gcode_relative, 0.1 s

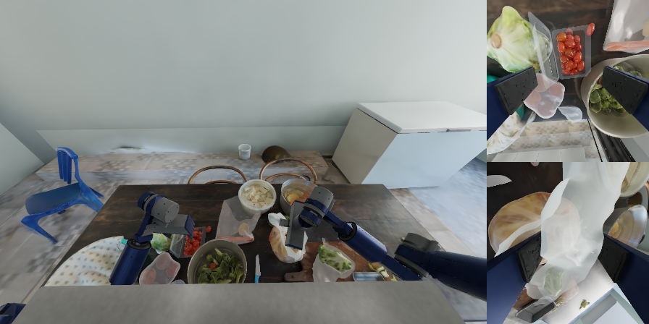R 449 -211 194, 38 -10 -92, 88 -29 39, 58. L 426 259 185, 14 -1 -99, -7 -100 0, 86. Base. Camera 115 -2 858, 76 -1 -65, -1 -100 0

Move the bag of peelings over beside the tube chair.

T1 G91 G1 X0.4 Y-6.6 Z18.5 A-0.1 B0.3 C-1.1 S47.6
